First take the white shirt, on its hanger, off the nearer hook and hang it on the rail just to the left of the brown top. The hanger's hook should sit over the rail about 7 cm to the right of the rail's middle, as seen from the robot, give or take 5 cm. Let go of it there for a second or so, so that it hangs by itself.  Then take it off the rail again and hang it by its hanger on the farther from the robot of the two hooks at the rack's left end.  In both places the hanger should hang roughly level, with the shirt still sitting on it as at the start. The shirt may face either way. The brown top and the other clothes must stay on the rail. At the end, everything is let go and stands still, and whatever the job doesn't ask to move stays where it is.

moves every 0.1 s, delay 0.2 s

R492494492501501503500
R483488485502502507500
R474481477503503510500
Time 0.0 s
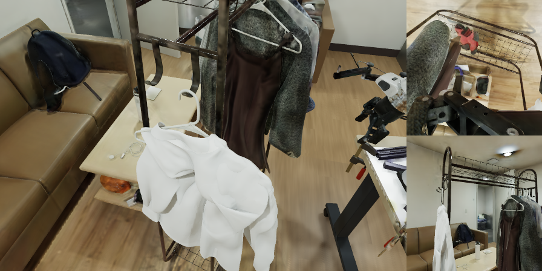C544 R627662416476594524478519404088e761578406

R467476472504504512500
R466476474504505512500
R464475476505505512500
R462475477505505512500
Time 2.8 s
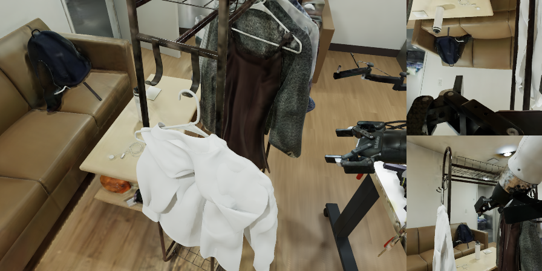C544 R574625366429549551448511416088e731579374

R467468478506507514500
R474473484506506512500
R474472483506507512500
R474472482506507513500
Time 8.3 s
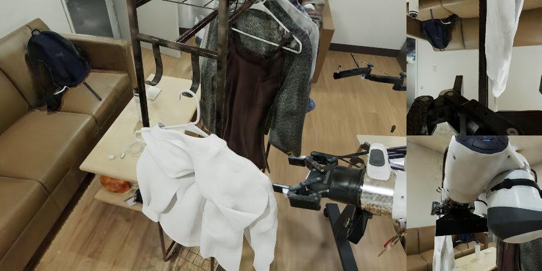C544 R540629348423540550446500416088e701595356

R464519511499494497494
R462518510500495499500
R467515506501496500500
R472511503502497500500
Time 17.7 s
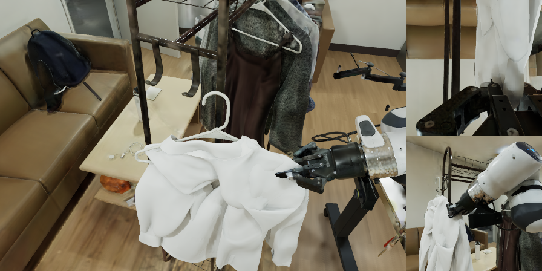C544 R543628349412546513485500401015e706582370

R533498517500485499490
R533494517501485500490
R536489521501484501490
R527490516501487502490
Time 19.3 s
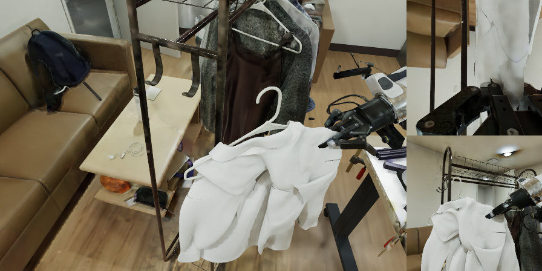C544 R572629371416551480523499403015e724567412

R520473513500495506490
R525471519499494505490
R531470526499492505490
R538470535499491504490
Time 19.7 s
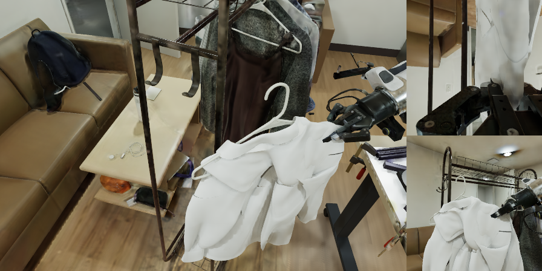C544 R576628376417550475528499404015e727567423

R534473530499493504490
R538474530498493504490
R540474530498492504490
R541474534498491504490
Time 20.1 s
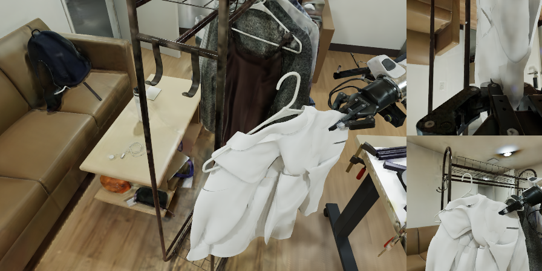C544 R582625384418550471534500406015e733572439

R535475527497492504490
R537475528496491504490
R538475529496491504490
R539475534496490504490
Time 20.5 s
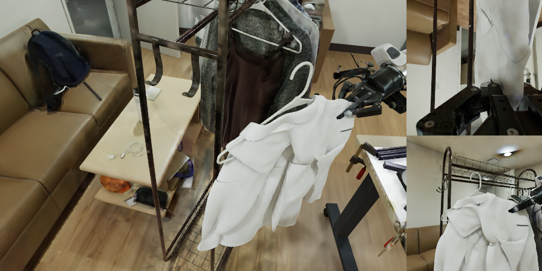C544 R589623393420550467538501408015e743582457

R533476526495492504490
R534476526495492504490
R535477527495492504490
R536478533495491504490
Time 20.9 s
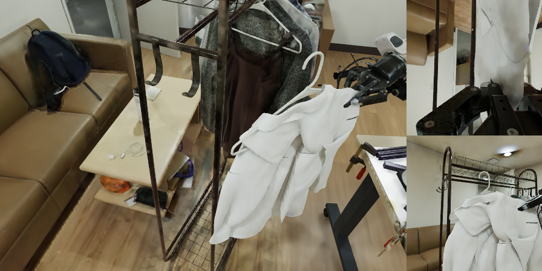C544 R597621403422551464543502410015e752597470

R530479527495493505490
R530479531495494506490
R531481534496495506490
R533481540496496505490
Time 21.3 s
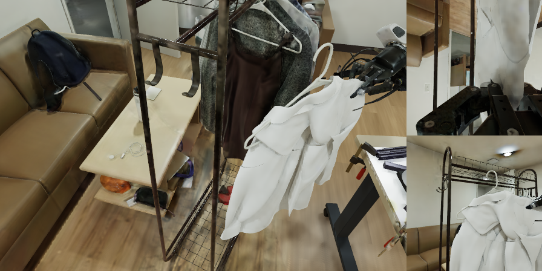C544 R604619411424551460547500412015e759612477

R527482532496497505490
R525482535496500506490e532538491
R523484538496502506490e533529484
R522486544497504505490
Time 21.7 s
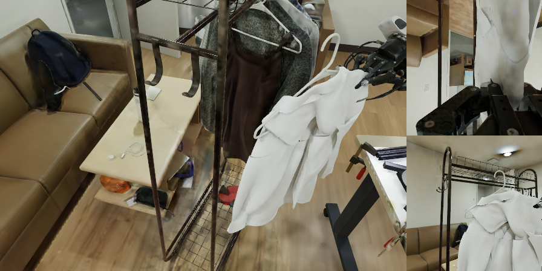C544 R610618421425551459548500412015e766623478

R519488535498504505490
R512487537498509505490
R505487539498513505490e526490470
R502487534498513505490e522485471
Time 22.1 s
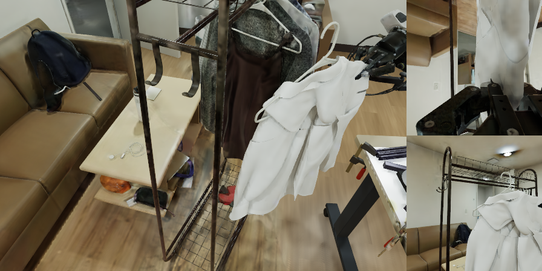C544 R614618433422551463543499410015e774627473

R493487535498518505490
R485488535499522505490
R477488533499526504490
R472489533500529503490
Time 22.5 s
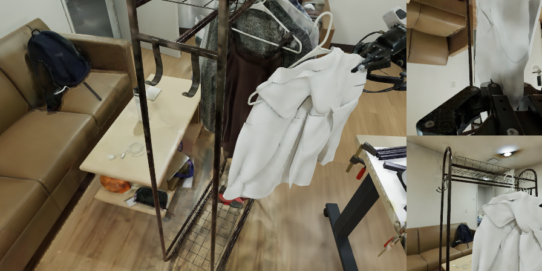C544 R614617442417549472532499405015e778623466

R468490531501530503490
R465491530501530502490
R462492529502530502490
R460491530502530502490
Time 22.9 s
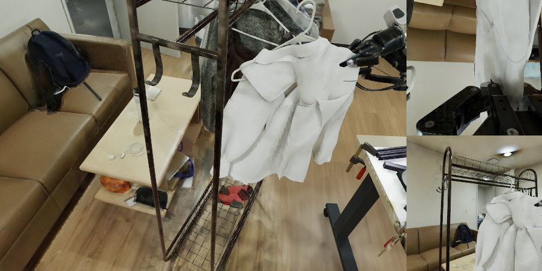C544 R607616450413548493507498400015e776604453

R457488530502530503490
R456486529501528503490
R464485523501521504490
R467481519501517504490
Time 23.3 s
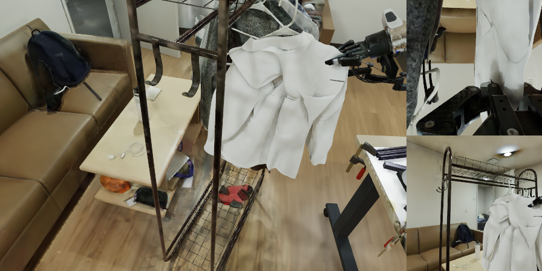C544 R598618455415549520477500403015e763581429

R473476517501514505490
R477472515501512506490
R481471513501510506490
R486473511501507506490
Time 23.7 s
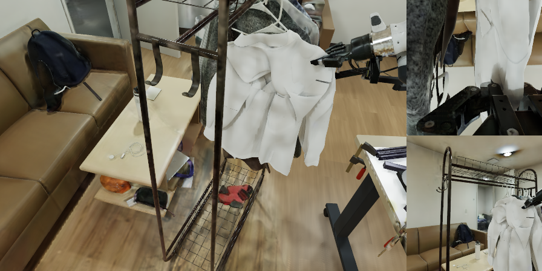C544 R590620460421551535460501408015e747571413

R489474510502507505490
R490474510502507505490
R490474509502507504490
R490473509502508504490
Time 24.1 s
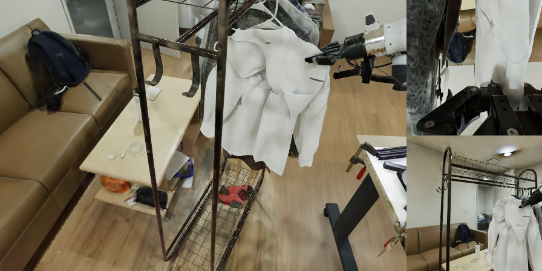C544 R586619461423550540454500411015e740569409

R489473509502508504490
R492474508502506504490
R494475507502504504490
R497476506502503504490
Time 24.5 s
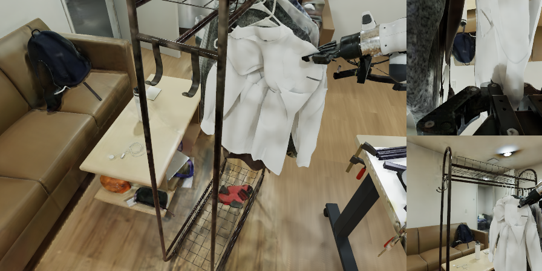C544 R583618463426550544449500414015e737569407

R498476506502502504490
R499476505502502505490
R499476505502502505490
R500479504502501504490
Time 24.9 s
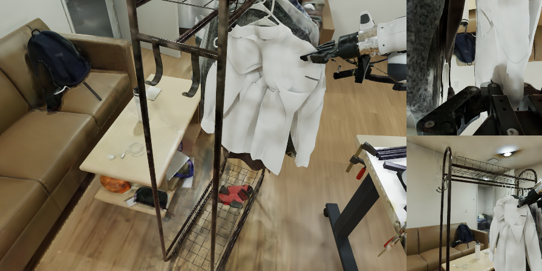C544 R582617463426550545448500415015e736569407

R501485501502501503490
R502492499
R503497498
R503500499
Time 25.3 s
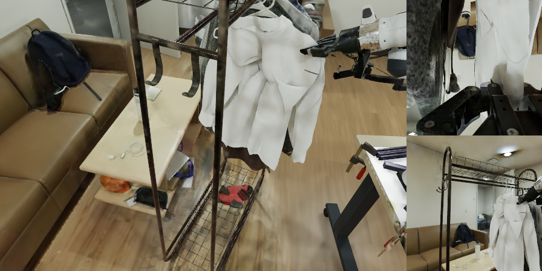C544 R581612465425547547446500416015e736569406

R502502499
R502503500
R502503499
R502503499
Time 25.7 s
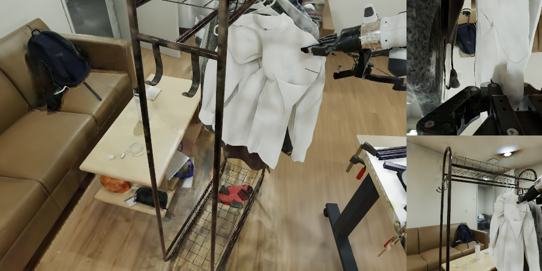C544 R582611464425546548446500416015e736569405

R502503499
R501502499
hold
hold
